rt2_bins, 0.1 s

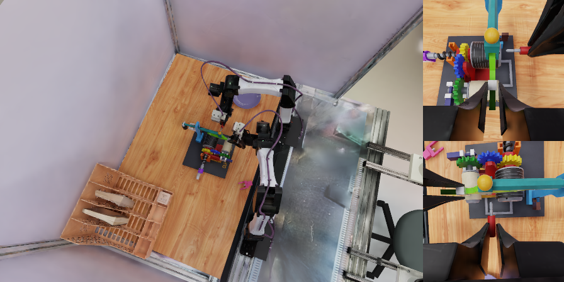R 315 -150 180, -6 71 -70, 100 0 -8, 11. L 256 -90 161, 92 3 -39, 2 -100 -2, 13. Camera 214 303 1349, 10 -28 -95, -94 -34 0

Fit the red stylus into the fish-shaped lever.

0 128 128 128 128 128 128 255 128 128 128 128 128 128 255
